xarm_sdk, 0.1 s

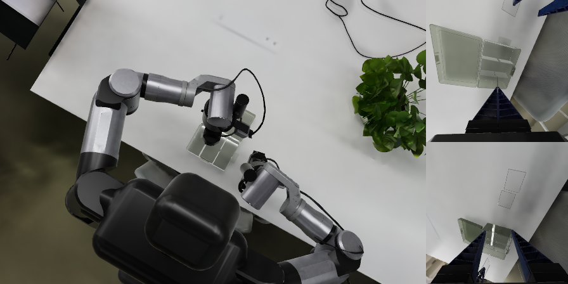R 290 -79 104, 23 12 -96, -96 -15 -25, 61. L 315 81 126, -20 -2 -98, -95 -25 20, 1. Camera 108 -56 1491, 14 9 -99, 48 -88 -1
right.set_servo_cartesian([289.8, -78.6, 104.1, -165.4, 4.8, -80.0])
right.set_gripper_position(499)
left.set_servo_cartesian([315.1, 81.3, 126.2, 168.6, 1.7, -75.8])
left.set_gripper_position(9)

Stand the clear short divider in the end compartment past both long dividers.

right.set_servo_cartesian([294.0, -91.8, 89.4, -171.9, 3.2, -87.5])
right.set_gripper_position(506)
left.set_servo_cartesian([307.3, 92.3, 124.5, 174.2, 3.9, -82.5])
left.set_gripper_position(0)
